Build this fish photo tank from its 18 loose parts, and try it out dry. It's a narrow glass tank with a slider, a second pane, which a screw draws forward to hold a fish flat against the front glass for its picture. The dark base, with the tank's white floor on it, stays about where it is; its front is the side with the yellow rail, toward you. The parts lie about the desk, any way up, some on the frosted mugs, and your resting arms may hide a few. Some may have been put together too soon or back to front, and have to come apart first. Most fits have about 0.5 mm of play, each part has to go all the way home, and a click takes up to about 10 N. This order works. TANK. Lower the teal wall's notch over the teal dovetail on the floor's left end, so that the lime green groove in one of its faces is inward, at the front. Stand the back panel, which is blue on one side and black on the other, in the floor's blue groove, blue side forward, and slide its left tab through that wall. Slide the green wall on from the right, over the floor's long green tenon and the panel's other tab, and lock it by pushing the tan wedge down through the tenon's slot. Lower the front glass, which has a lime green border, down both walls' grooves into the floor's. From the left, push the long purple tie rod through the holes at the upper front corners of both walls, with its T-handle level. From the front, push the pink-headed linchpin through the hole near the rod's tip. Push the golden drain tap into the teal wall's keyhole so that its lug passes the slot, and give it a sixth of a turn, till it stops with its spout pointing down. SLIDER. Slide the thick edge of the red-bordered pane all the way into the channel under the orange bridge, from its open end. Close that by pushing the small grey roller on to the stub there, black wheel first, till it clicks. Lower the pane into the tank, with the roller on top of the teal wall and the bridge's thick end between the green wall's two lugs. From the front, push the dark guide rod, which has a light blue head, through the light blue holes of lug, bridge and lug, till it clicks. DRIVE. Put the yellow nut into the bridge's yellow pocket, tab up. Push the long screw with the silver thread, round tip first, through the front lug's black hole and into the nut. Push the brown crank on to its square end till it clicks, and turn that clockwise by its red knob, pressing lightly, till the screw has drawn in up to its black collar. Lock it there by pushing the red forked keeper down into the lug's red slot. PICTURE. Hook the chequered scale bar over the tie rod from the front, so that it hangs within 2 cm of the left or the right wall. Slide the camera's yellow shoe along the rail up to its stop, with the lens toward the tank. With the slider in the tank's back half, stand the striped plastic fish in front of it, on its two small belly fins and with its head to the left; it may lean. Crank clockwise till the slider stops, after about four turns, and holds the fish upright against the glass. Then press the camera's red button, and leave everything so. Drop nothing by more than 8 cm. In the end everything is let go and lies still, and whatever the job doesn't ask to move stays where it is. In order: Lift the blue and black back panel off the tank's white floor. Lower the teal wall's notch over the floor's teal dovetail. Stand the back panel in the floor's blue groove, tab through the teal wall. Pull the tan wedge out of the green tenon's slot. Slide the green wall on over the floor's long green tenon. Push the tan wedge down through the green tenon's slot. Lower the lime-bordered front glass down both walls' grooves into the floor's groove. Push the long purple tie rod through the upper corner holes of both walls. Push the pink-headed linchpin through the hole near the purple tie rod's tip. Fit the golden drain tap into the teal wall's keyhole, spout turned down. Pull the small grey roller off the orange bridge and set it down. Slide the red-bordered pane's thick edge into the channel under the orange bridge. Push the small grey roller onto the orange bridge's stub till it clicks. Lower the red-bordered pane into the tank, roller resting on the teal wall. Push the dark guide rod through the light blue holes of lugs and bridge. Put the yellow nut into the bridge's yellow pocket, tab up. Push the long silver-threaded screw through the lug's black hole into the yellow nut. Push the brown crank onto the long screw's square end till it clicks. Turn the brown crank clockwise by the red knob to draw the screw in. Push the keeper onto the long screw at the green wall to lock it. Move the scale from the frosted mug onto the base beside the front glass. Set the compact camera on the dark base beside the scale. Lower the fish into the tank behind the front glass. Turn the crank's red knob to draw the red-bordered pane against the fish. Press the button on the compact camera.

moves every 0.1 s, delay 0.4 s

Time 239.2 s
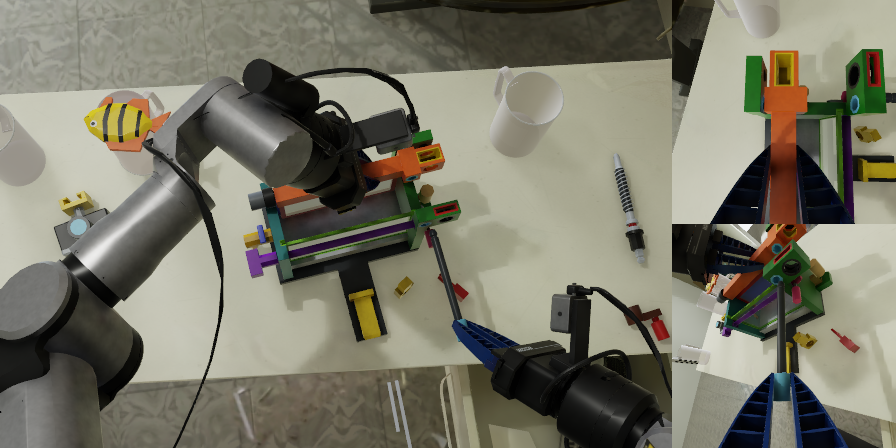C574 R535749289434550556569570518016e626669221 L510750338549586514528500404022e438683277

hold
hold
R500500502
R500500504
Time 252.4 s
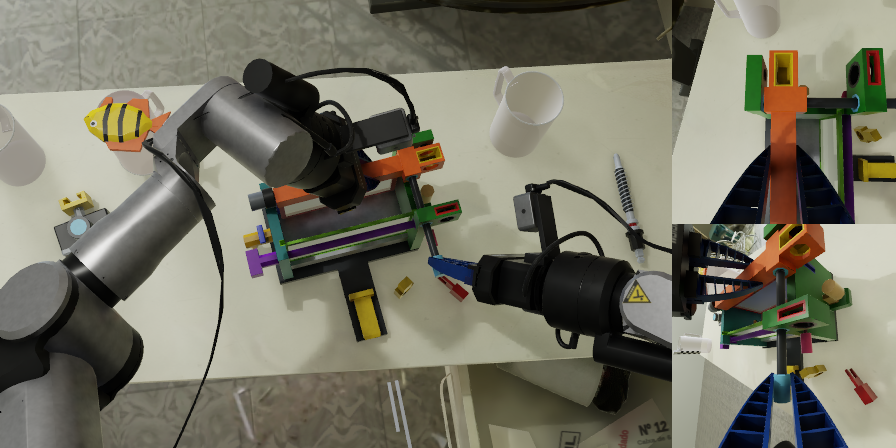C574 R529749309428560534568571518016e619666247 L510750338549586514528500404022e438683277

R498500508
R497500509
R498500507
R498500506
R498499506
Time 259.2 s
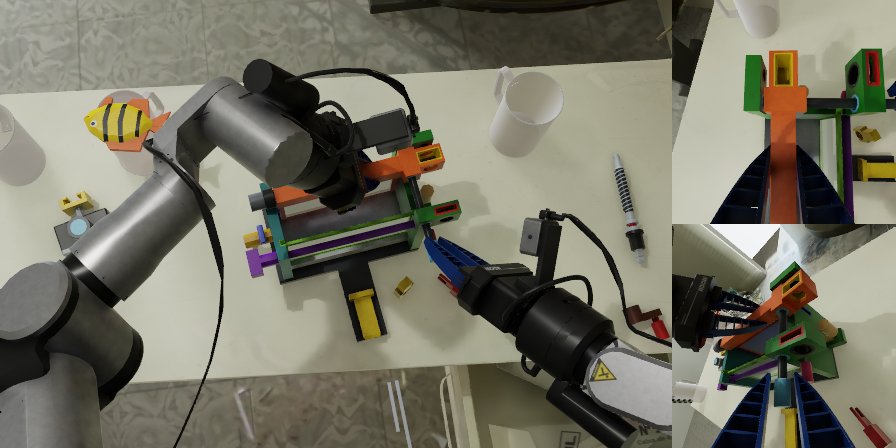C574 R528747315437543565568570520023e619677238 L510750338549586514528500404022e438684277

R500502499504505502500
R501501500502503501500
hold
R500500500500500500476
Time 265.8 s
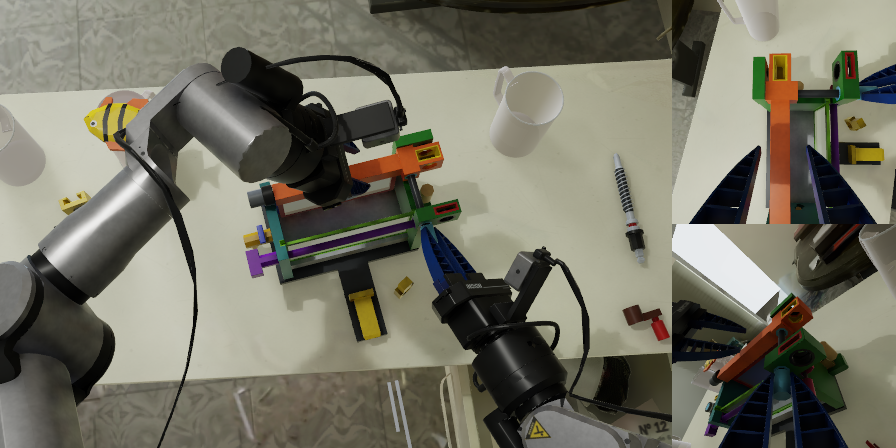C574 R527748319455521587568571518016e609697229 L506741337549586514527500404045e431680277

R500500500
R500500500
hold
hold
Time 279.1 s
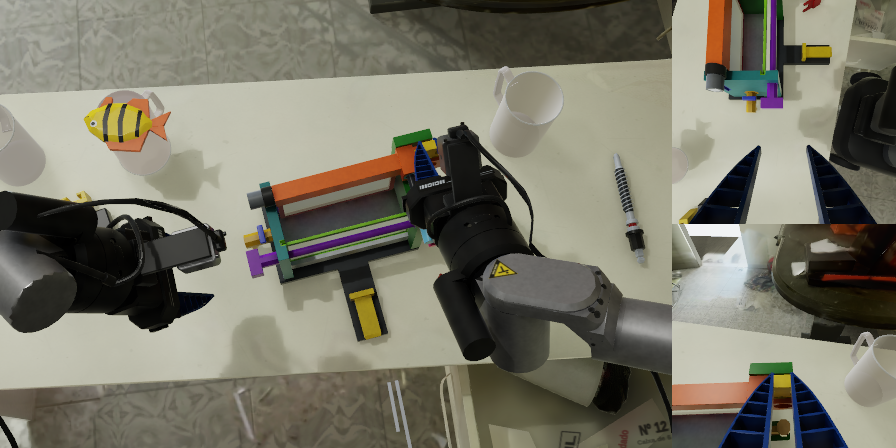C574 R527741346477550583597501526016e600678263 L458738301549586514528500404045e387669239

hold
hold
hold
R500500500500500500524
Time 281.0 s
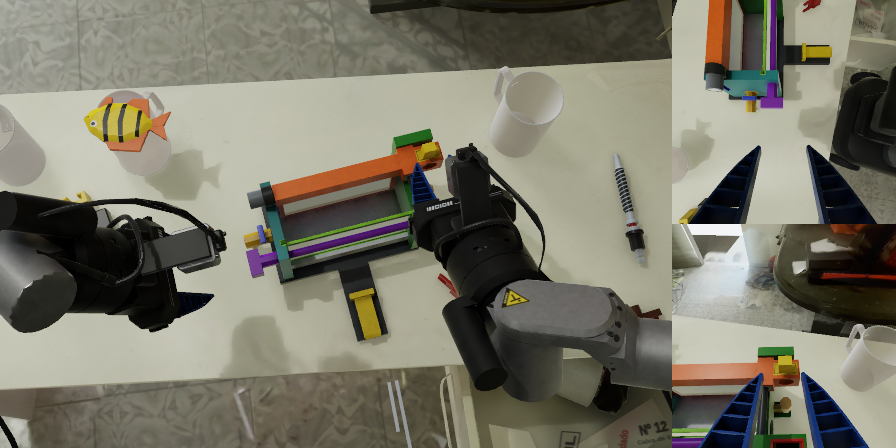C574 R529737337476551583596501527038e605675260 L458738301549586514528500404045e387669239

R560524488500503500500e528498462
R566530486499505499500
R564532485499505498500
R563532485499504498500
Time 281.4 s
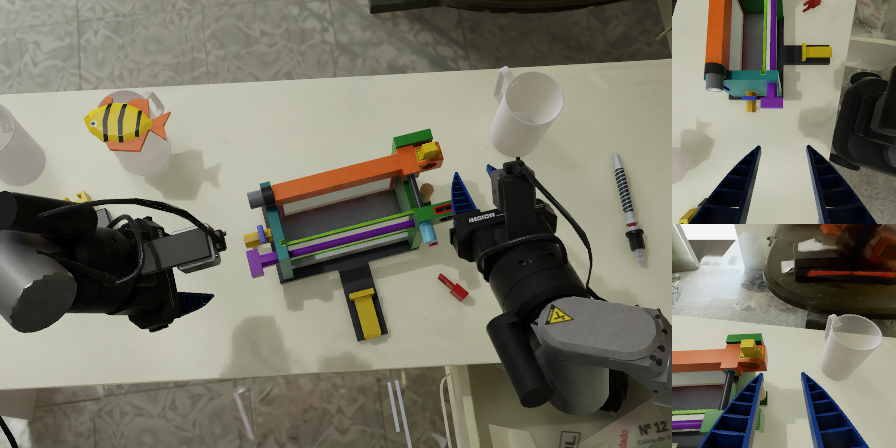C574 R543740335477549584597502525038e613673252 L458738301549586514528500404045e387669239

R564533485498504498500
R564531486498505497500
R562529486498504497500
R555526487498504498500e504507476
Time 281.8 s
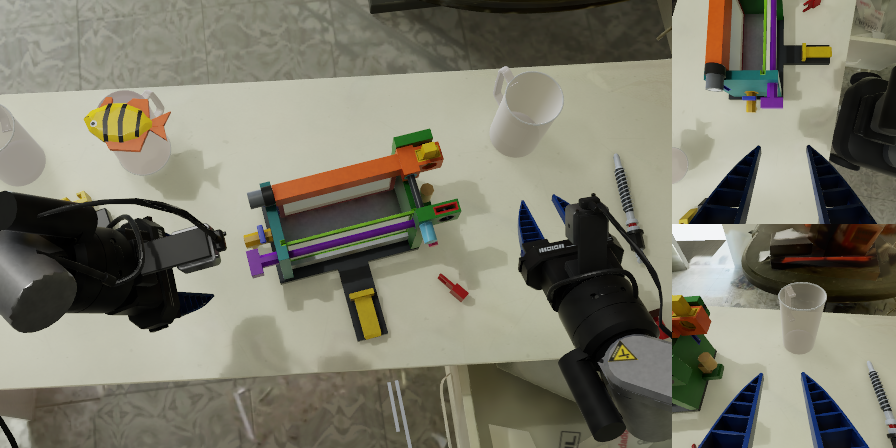C574 R566751328481549585598503520038e621672238 L458738301549586514528500404045e387669239

R550524488497504497500e502509478
R538520491498503498500
R530517493499503499500
R519513495
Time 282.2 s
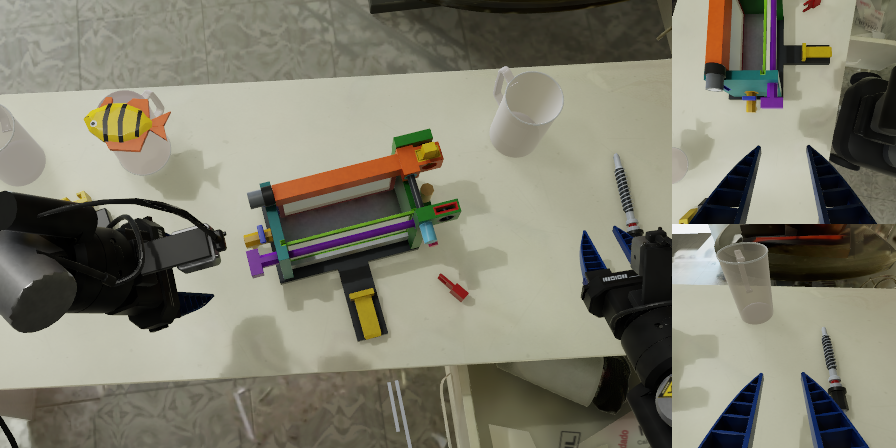C574 R589763322486551585599502516038e624673229 L458738301549586514528500404045e387669239

R512509497
R506504499
R504501500
R501499501
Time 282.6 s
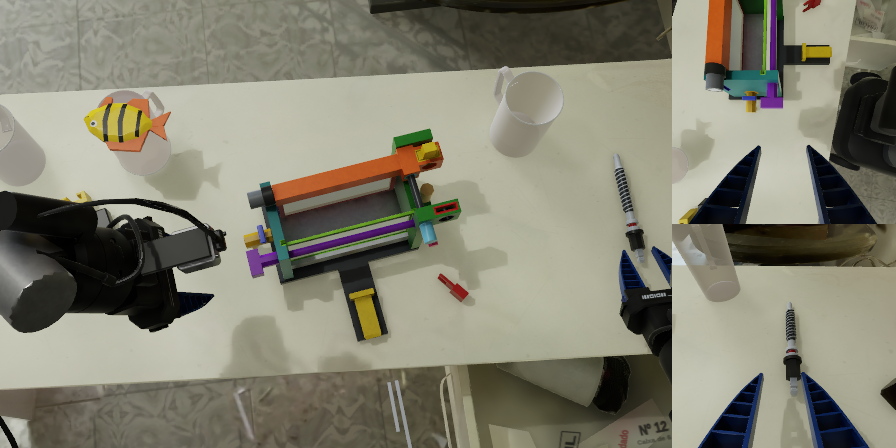C574 R603771317490554584599500512038e624676223 L458738301549586514528500404045e387669239

R501499502
R501499501
R501499501
hold
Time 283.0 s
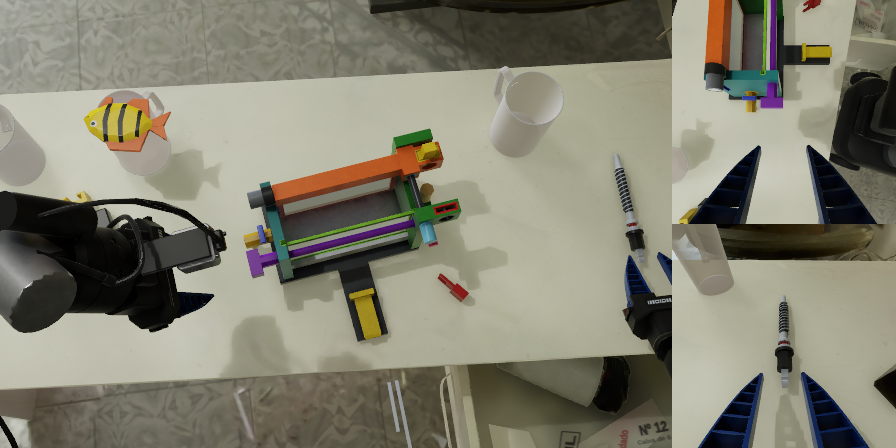C574 R605773316490554584599500512038e623677222 L458738301549586514528500404045e387669239

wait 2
R501504506499501499500
R500508512
R496509517
R497510518
R497508515
R498505511
R498503506
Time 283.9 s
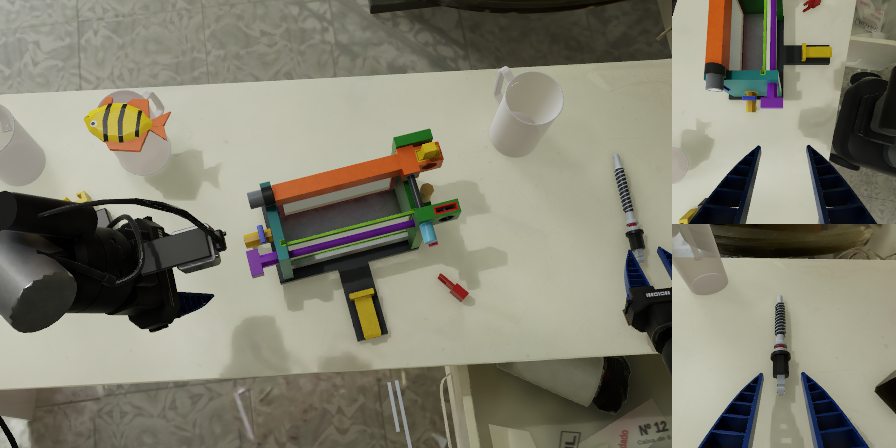C574 R606775320491555583599499511038e622679224 L458738301549586514528500404045e387669239

R499501504
R499500502500500500468
R499499501500500500468
R499499501500500500482
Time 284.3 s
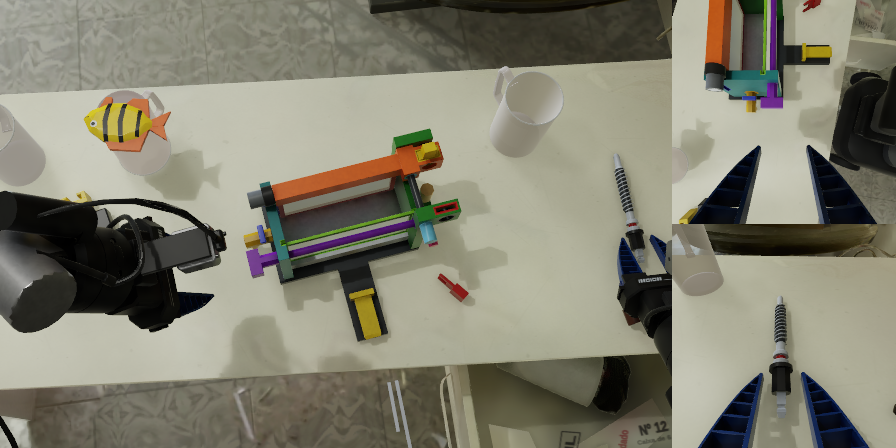C574 R605778324491555583599499511038e620684227 L458738301549586514528500404045e387669239

R499499501500500500489
R499500501500500500489
R499500500500500500489
R500492500
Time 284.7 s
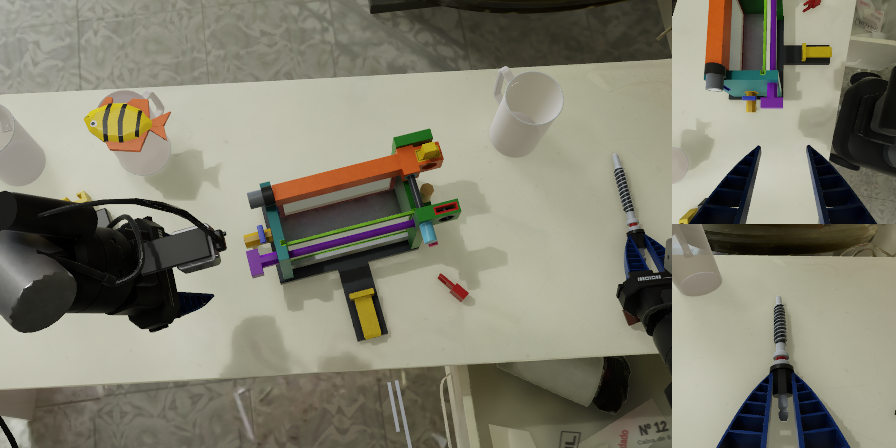C574 R605778325492555583599499510018e619684227 L458738301549586514528500404045e387669239

R500485500
R501481501
R500482500
R500489500
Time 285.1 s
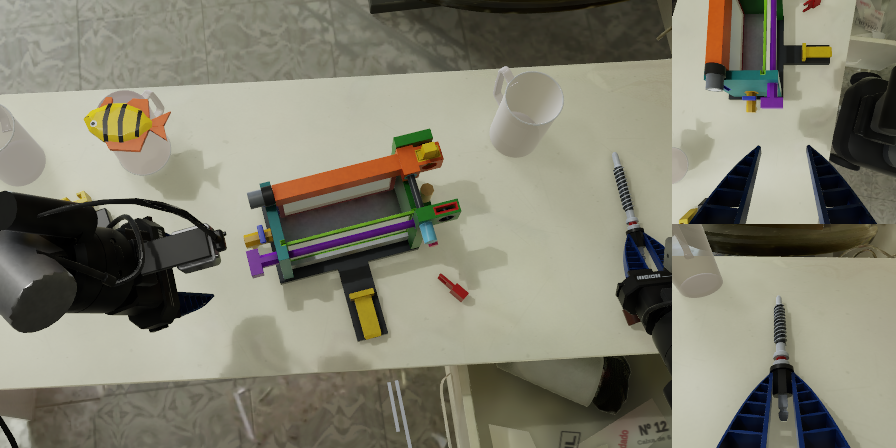C574 R605778325492555583599500510018e620683227 L458738301549586514528500404045e387669239

R500496500
hold
hold
hold
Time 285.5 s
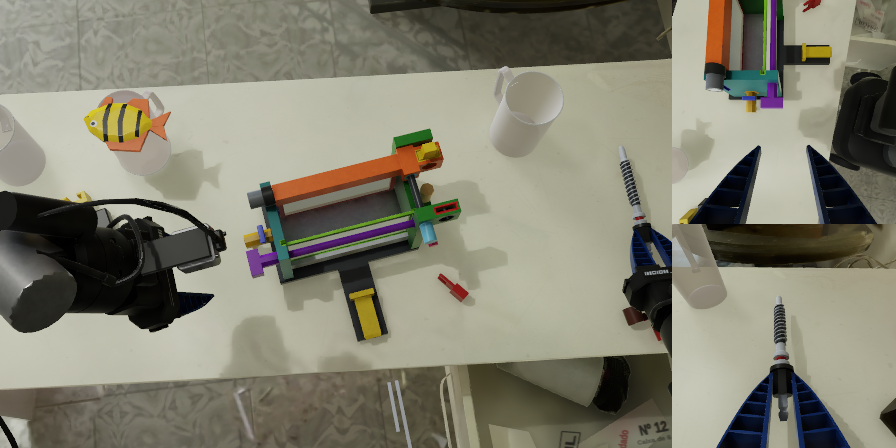C574 R605771325492555583599500510018e622678227 L458738301549586514528500404045e387669239

R494498495500499502490
R487496491499499505490
R478493484498499508490
R471489480499499511490
R462486473498498514490
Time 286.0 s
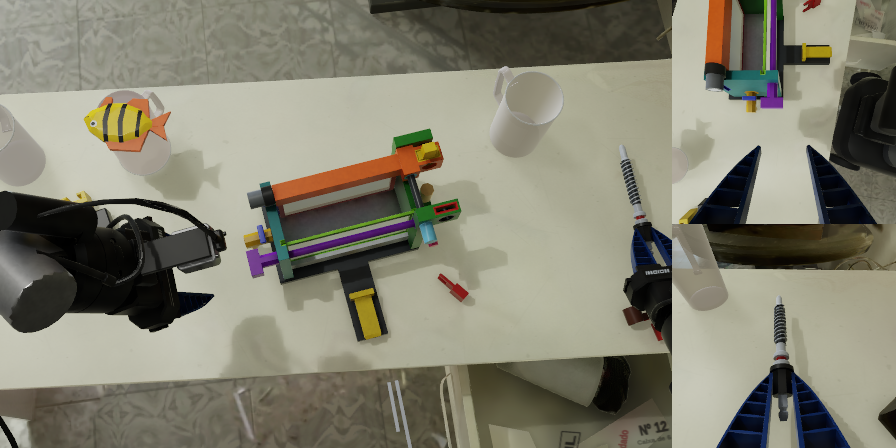C574 R604770325491555583599500511018e623677226 L458738301549586514528500404045e387669239

R457485468497498516490
R454483466497498517490
R454483466497498517490
R454483466497498517490e502499479
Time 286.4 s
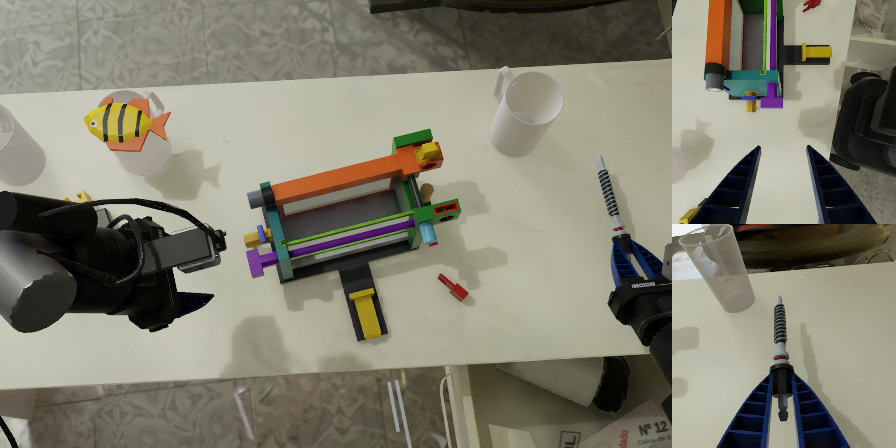C574 R594767319482554582598513513018e624674223 L458738301549586514528500404045e387669239

R454483466496498517490e501502479
R455484467496498516490
R457484469497498515490
R462486475497498514490
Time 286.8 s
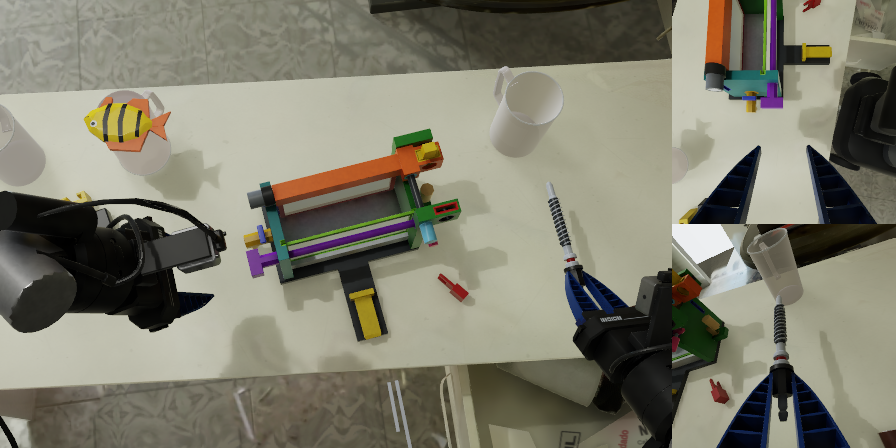C574 R574759306466550580592537515018e626671217 L458738301549586514528500404045e387669239

R466489479496498512490
R472492487497498509490
R475493492498498508490e496511494
R483496497499498505490e496509495
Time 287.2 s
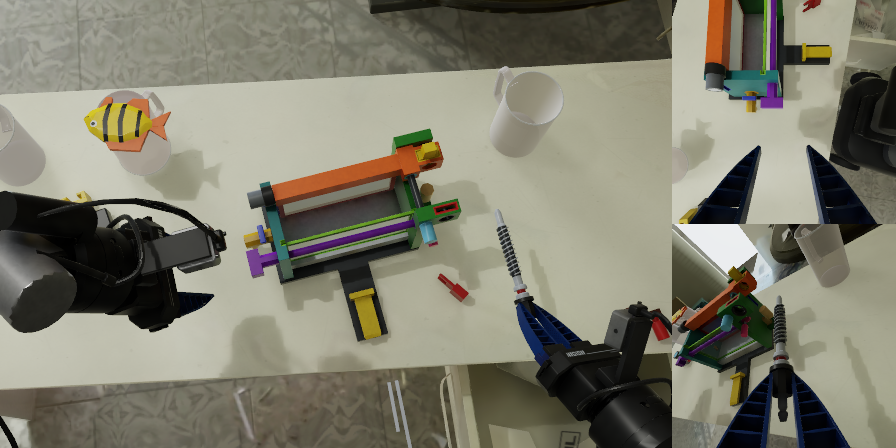C574 R555752294453543577580557517018e626672211 L458738301549586514528500404045e387669239

R489497500499499504490
R495498501
hold
hold
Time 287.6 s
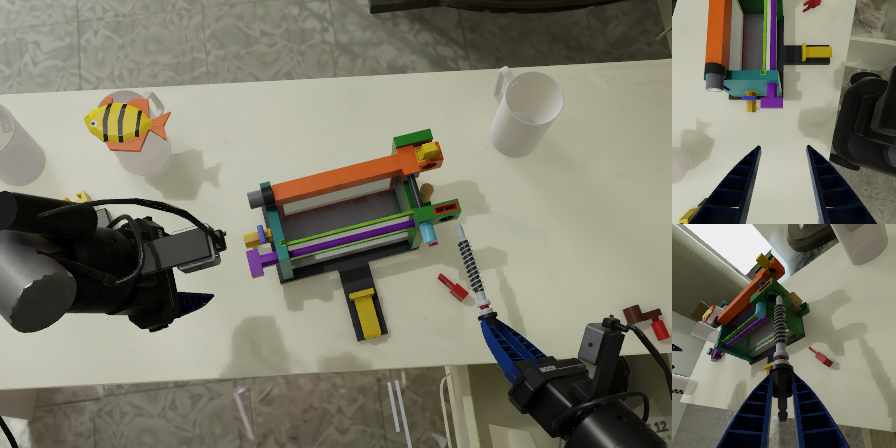C574 R544749289445539574572568517018e625675209 L458738301549586514528500404045e387669239

hold
R498501501500501502490
R497501503500501504490
R495501511
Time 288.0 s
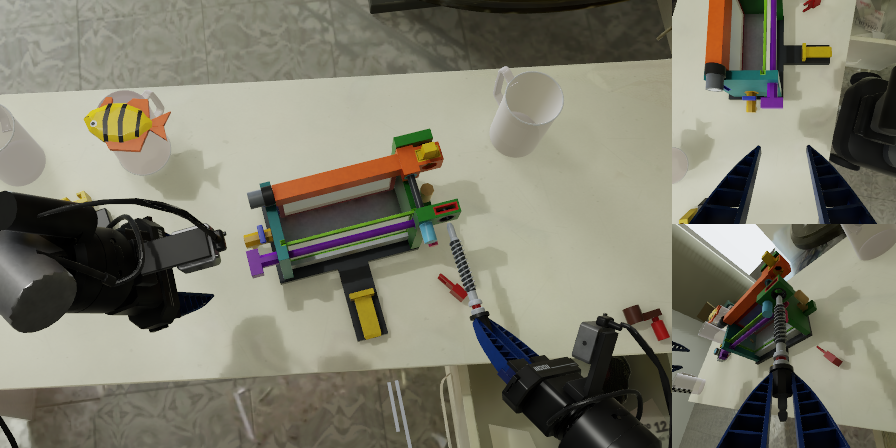C574 R542748290444538573570570517018e624676209 L458738301549586514528500404045e387669239

R494501520
R493498524
R493498524
R493499524
R493498525
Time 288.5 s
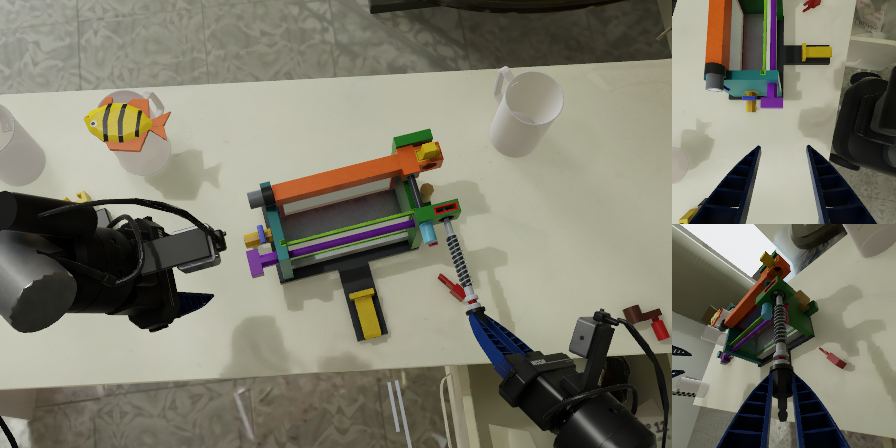C574 R541749292443537573567572516018e623679210 L458738301549586514528500404045e387669239

R494498525
R493498523
R495499517
R496499512
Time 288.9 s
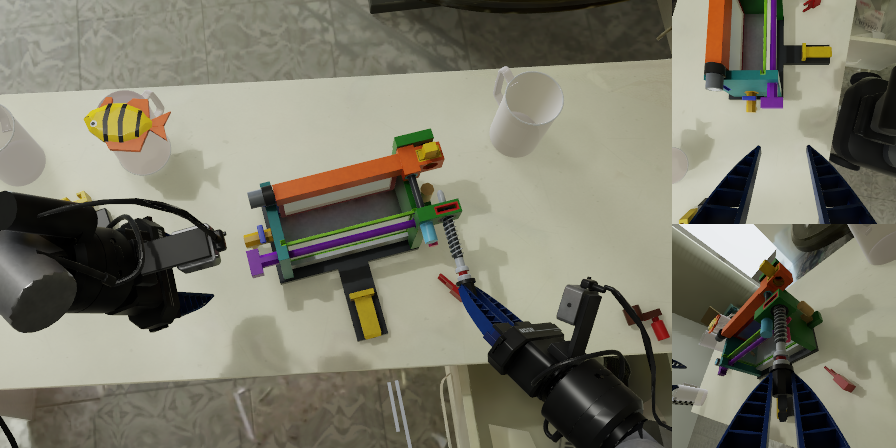C574 R538749302443537573567572516018e621683214 L458738301549586514528500404045e387669239

R498500508
R498499505
R499500504
R499500503
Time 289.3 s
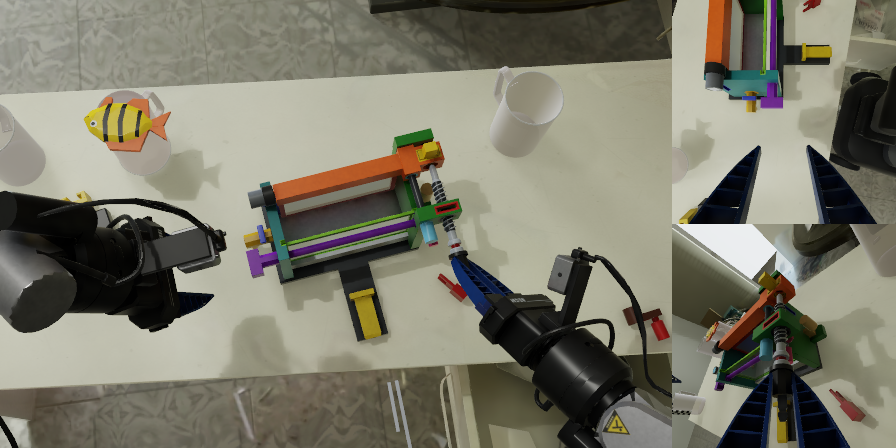C574 R536749309443536574567572516018e620685220 L458738301549586514528500404045e387669239

R499500503
R499500503
R499500502
hold
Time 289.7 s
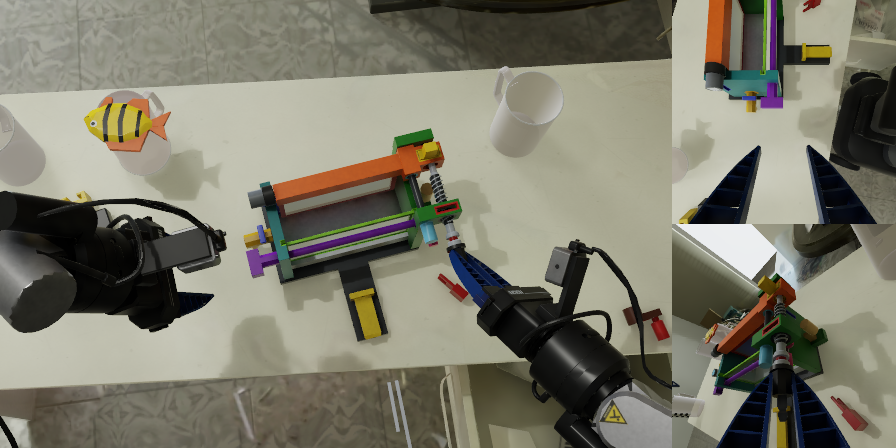C574 R536749311443536574567572516018e619685222 L458738301549586514528500404045e387669239

hold
hold
R499500505
R498500508
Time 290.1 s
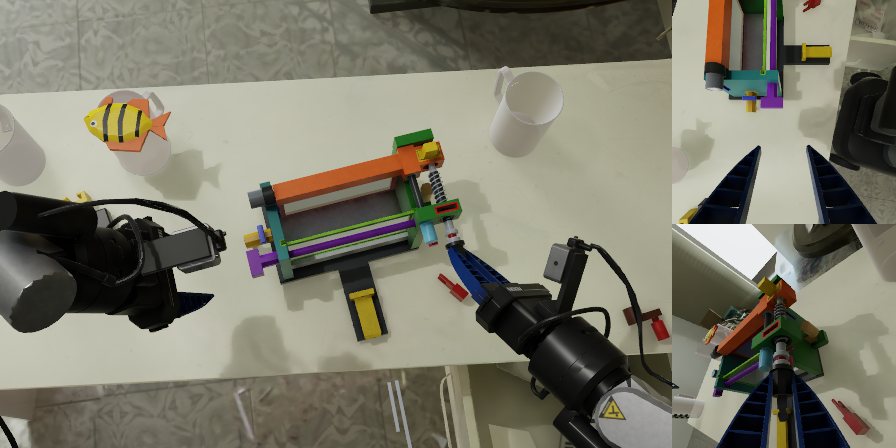C574 R535749312443536574567572517018e619686223 L458738301549586514528500404045e387669239

R498500508500499500490
R498500506
R499499506
R498500505
R499500504
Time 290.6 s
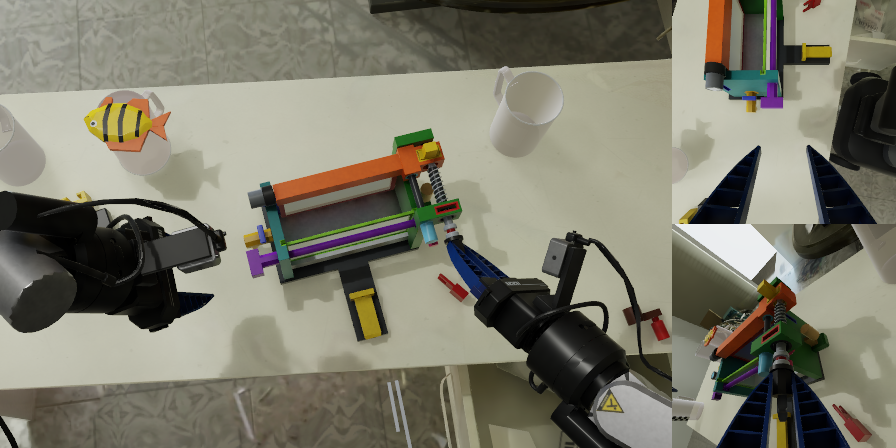C574 R535749314443536574567572516018e619686224 L458738301549586514528500404045e387669239

R499500504
R498500504
R499500503
hold
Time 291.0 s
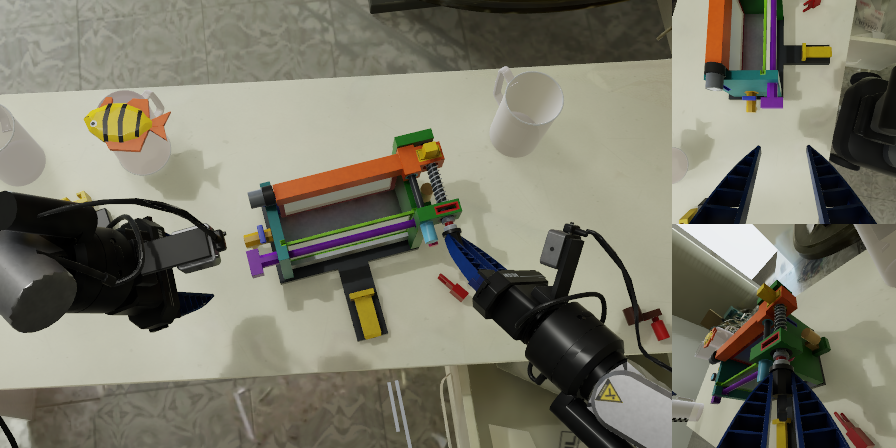C574 R535749317443536573567572517018e618686226 L458738301549586514528500404045e387669239

hold
hold
hold
hold
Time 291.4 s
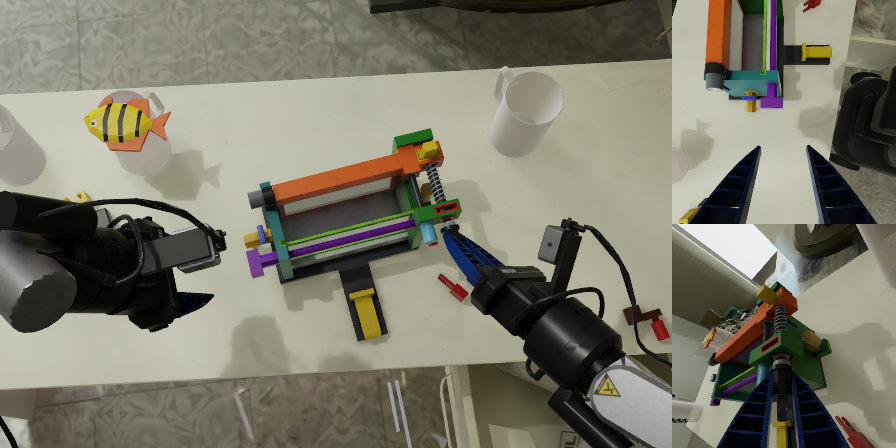C574 R534749318442536573567572517018e618686227 L458738301549586514528500404045e387669239

hold
hold
R499500502
R499500504500499500490
R500500504
R500500503
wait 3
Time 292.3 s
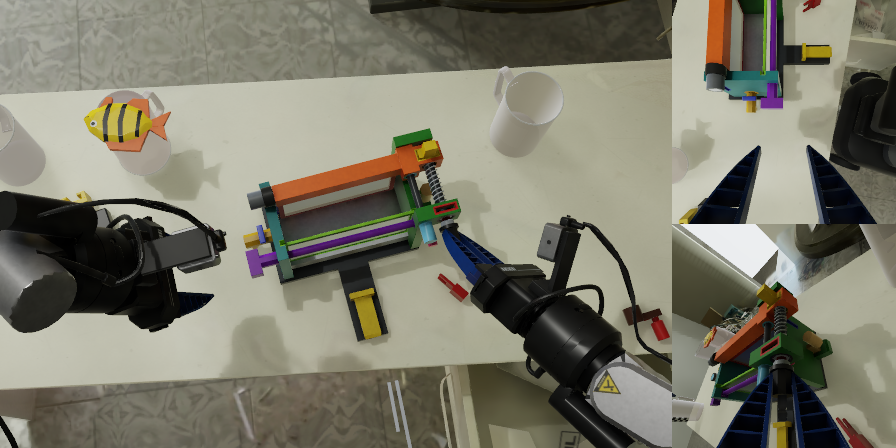C574 R534749318442536573567572518018e617687227 L458738301549586514528500404045e387669239

hold
R499500502501500500490
R499500504
R499500503
R500500503
R500500500
R500500500
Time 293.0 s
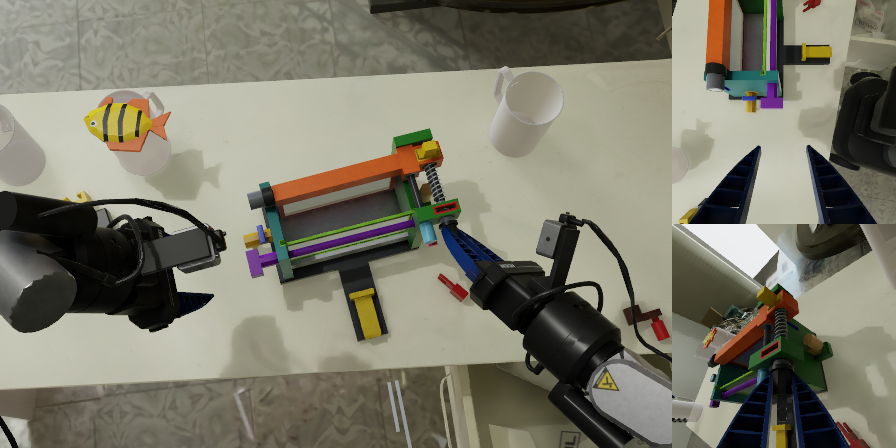C574 R534749319442536573567572518018e617687228 L458738301549586514528500404045e387669239

R501500498
R501500497
R501500498
hold
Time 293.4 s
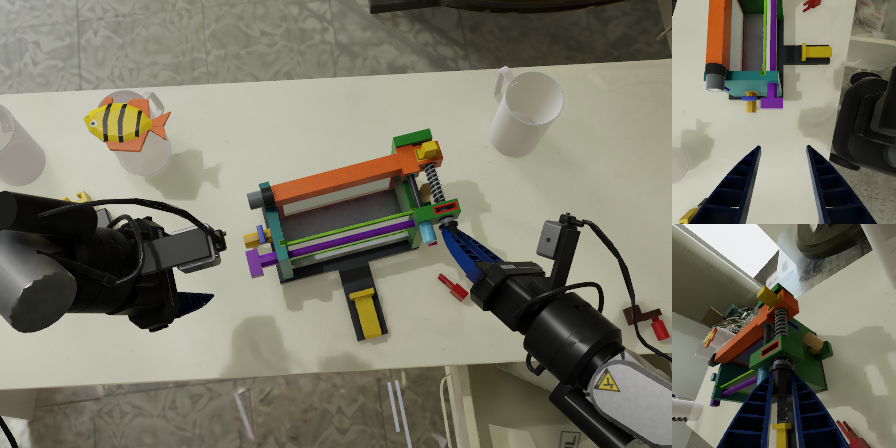C574 R534749319442536573567572518018e617687227 L458738301549586514528500404045e387669239

hold
hold
R500500499500500500524
R500500499500500500524
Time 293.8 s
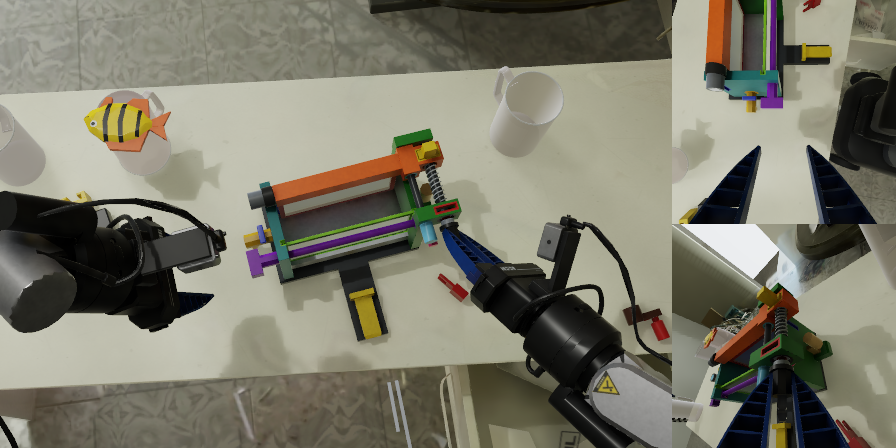C574 R534749318442536573567572518018e617688227 L458738301549586514528500404045e387669239

R500500499500500500517
hold
hold
hold
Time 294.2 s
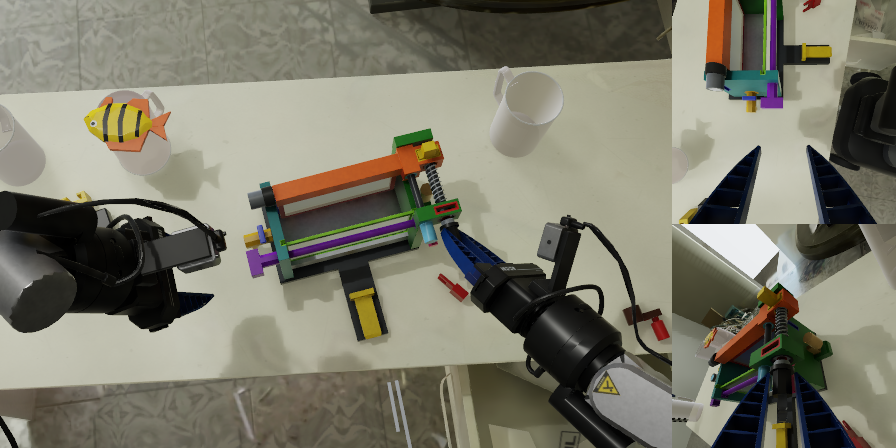C574 R534749318442536573567572518031e617688227 L458738301549586514528500404045e387669239

hold
R506497493
R512493486
R515492482
R515492482
R518497486500500496507
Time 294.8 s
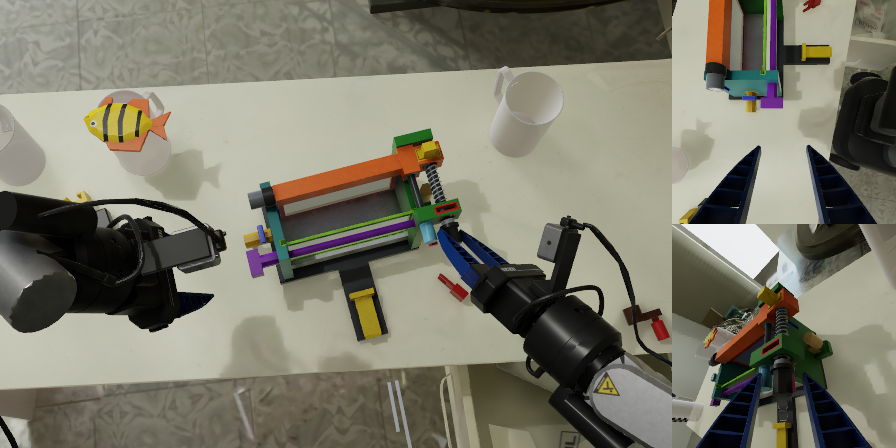C574 R534748318442536573567572519040e618687225 L458738301549586514528500404045e387669239

R521501489500500493507
R530507487501500486500
R539512484501500481500
R548519481499498476500
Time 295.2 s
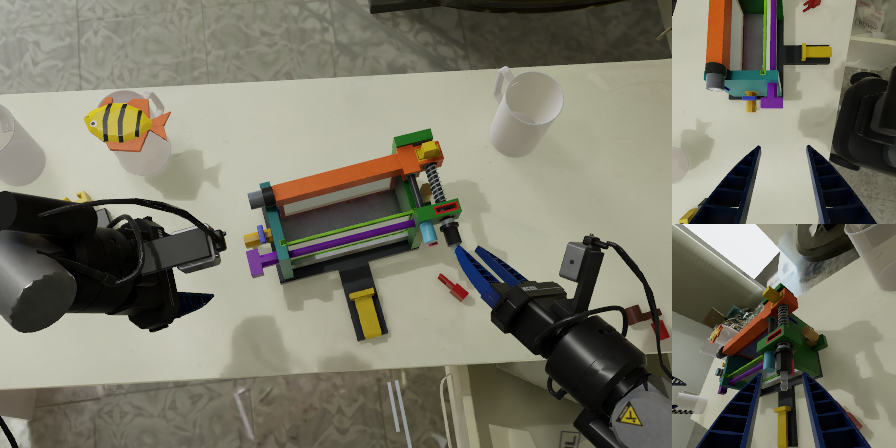C574 R539745312442535573567572519040e620684218 L458738301549586514528500404045e387669239

R555522481498498472500
R557523483496497470500
R555522484494496471500
R551520490494496473500
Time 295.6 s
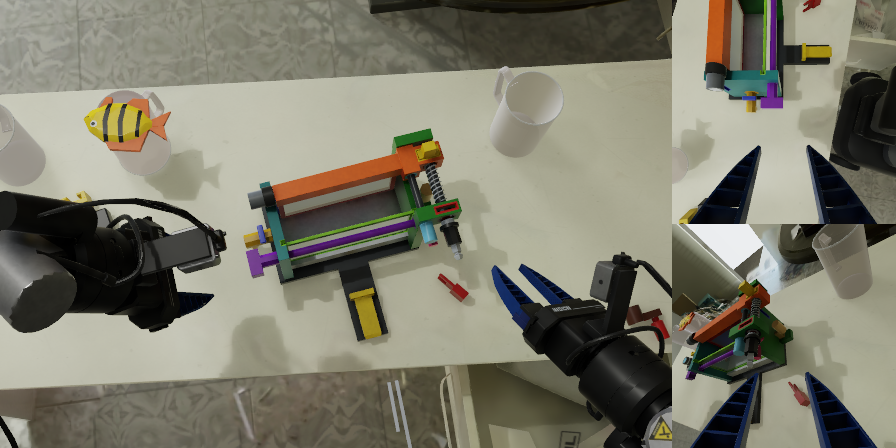C574 R554749305452548574582554519047e626669220 L458738301549586514528500404045e387669239

R548521492493495475500
R541519495493495480500
R538517498493496483500
R531514500494496486500
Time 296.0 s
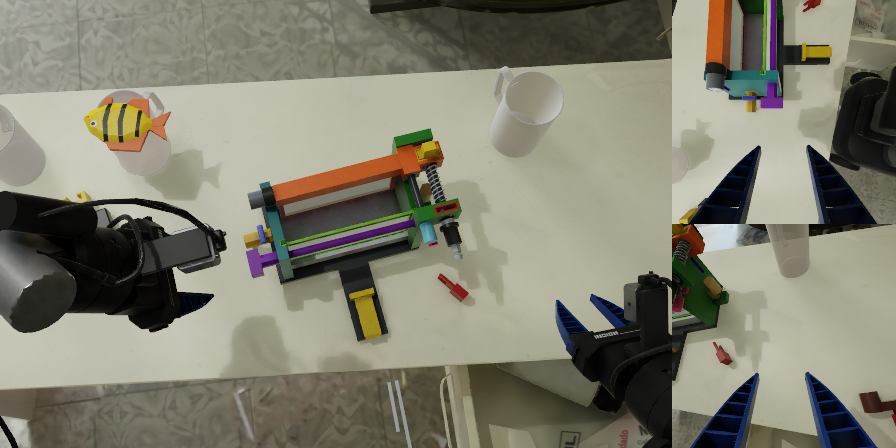C574 R578759297474570567597516520047e628655225 L458738301549586514528500404045e387669239

R525511501495496489500
R516508501497497493500
R510506501498498496500
R504504500
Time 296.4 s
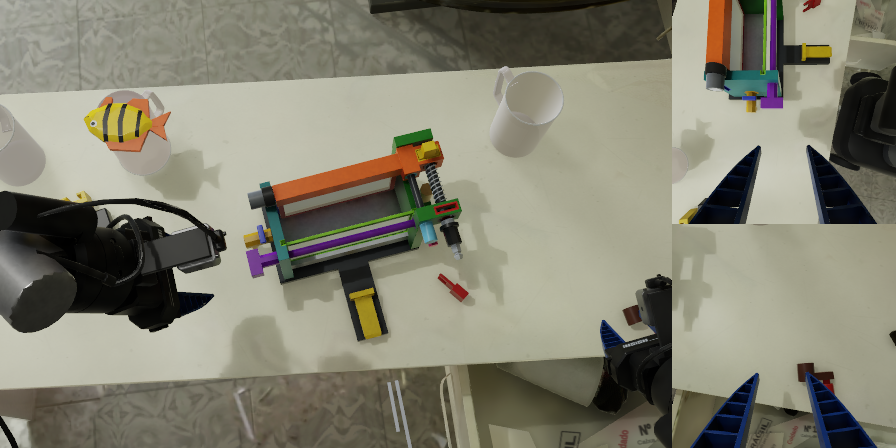C574 R595767293492582556596491527047e628652229 L458738301549586514528500404045e387669239

hold
hold
hold
hold
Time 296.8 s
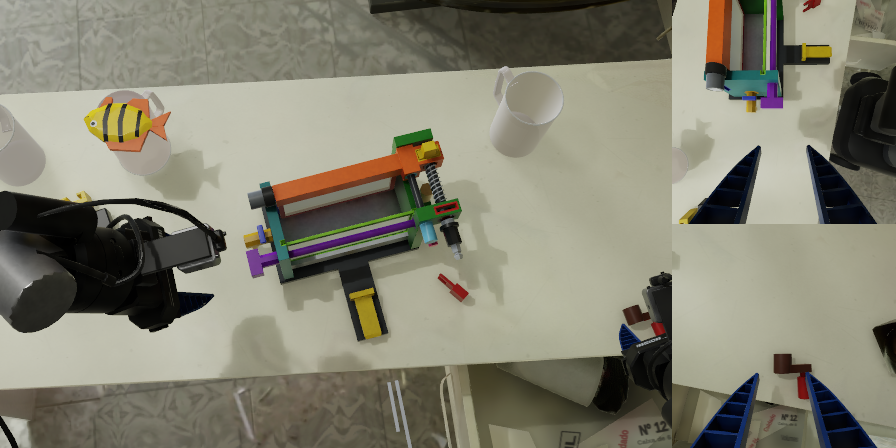C574 R601770293498585552594483531047e627652231 L458738301549586514528500404045e387669239

hold
R499506505
R499512509500501500500
R498515511
R499517511
R499513509
R500509506
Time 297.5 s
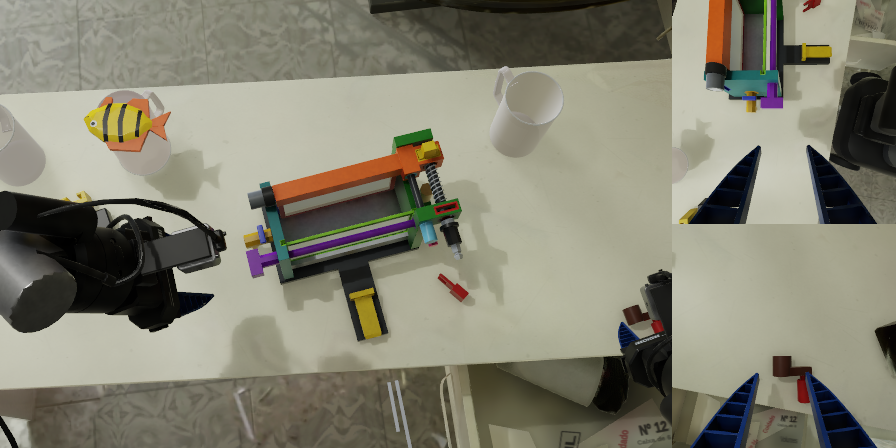C574 R601772295498586552594483531047e627654233 L458738301549586514528500404045e387669239

R500505503
R500503501
R500502500500500500462
R500501500500500500462
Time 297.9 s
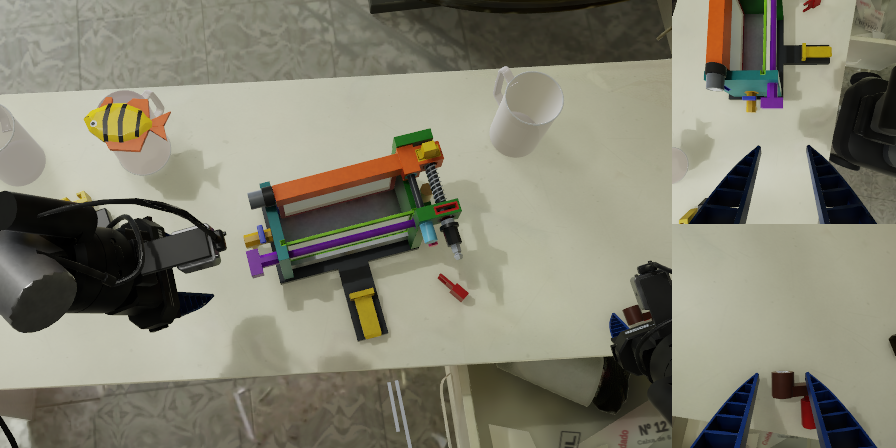C574 R601778298498586552594483530047e625659236 L458738301549586514528500404045e387669239

R500500500500501500476
R500500499500501500487
R500500499500500500487
R500500500500500500487
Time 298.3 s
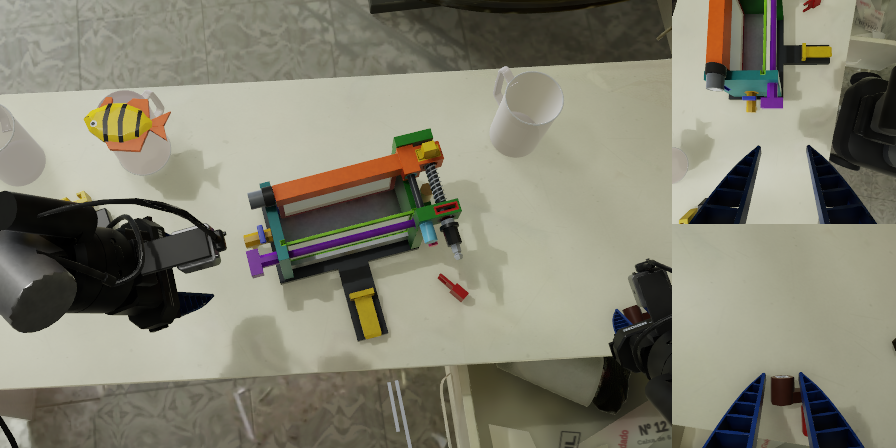C574 R601779299498585552594483530028e625660236 L458738301549586514528500404045e387669239

R500493500
R500485500
R501480501
R502480502
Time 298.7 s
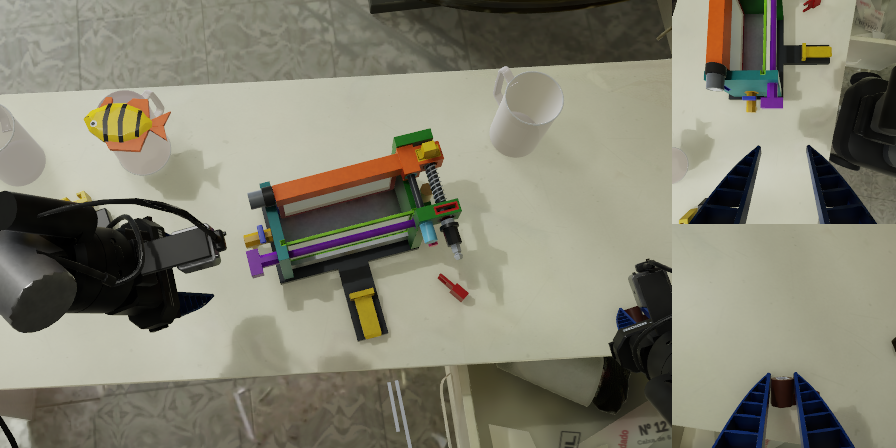C574 R601779299499585552594483530023e625660236 L458738301549586514528500404045e387669239

R501488501
R501496502
hold
hold
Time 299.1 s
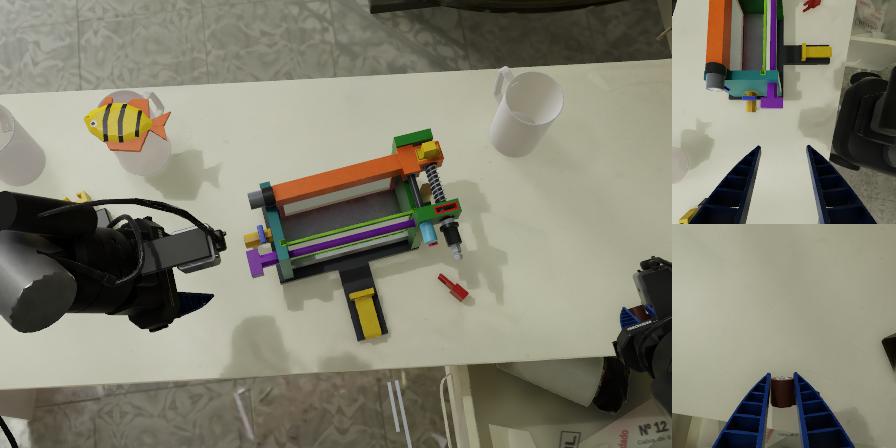C574 R601773299498586552594484530023e626656236 L458738301549586514528500404045e387669239

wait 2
R492496500499501501490
R485492500499502502490
R471486503497502504490
R463483503495504505490
R450477508494503509490
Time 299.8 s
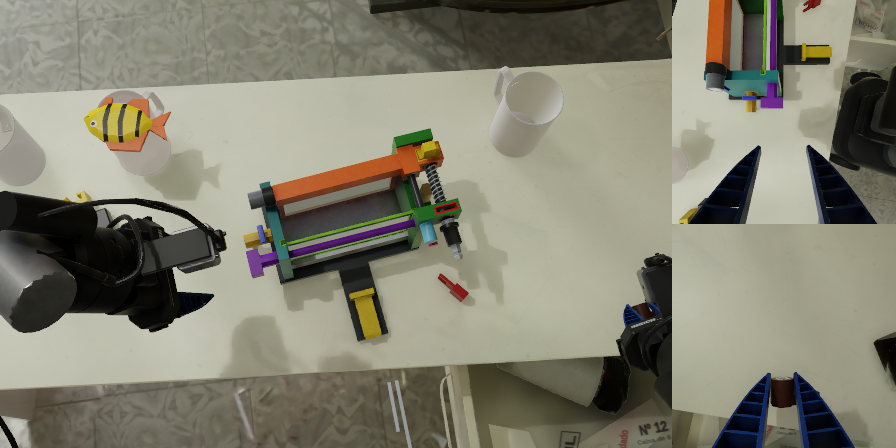C574 R601771299499586551594484529023e626654236 L458738301549586514528500404045e387669239

R442475508492501512490
R440473513492500514490
R439475513492499517490
R442477513495499519490
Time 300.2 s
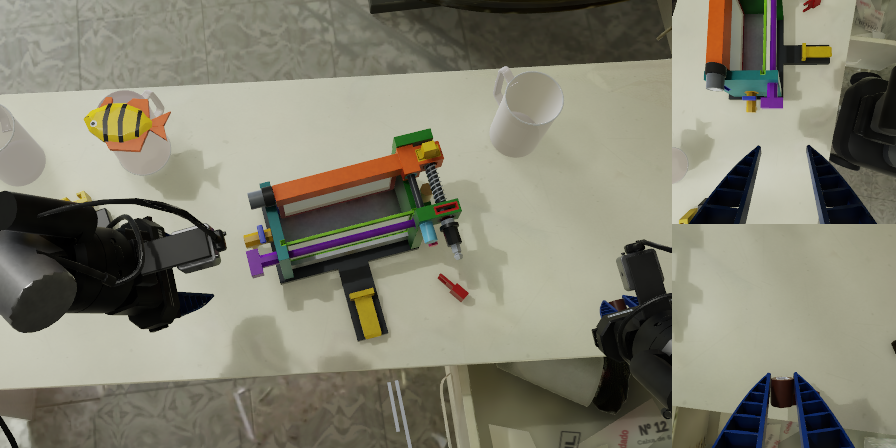C574 R589766299496589546597492525023e624652239 L458738301549586514528500404045e387669239

R446480512496500520490
R452485508498500518490
R458487507501500516490e498512503
R466491503501500514490e500514500
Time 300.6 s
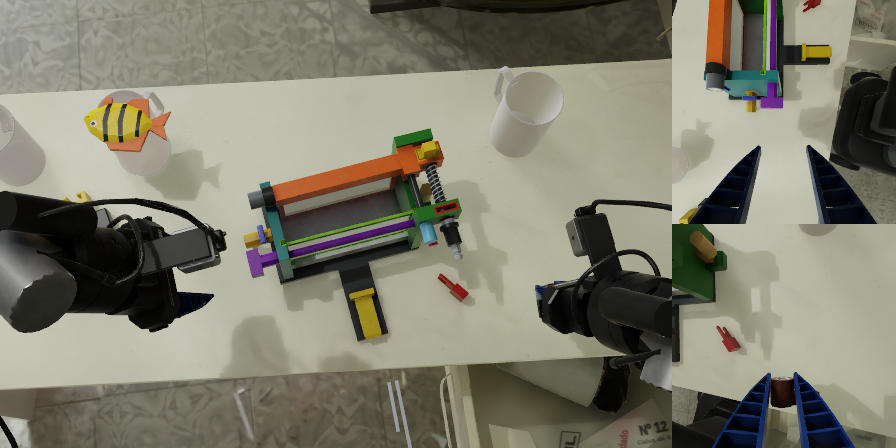C574 R564757303474590534595518524023e621649247 L458738301549586514528500404045e387669239

R473494502501501512490
R482497501501501508490
R488498500501501505490
R495499500
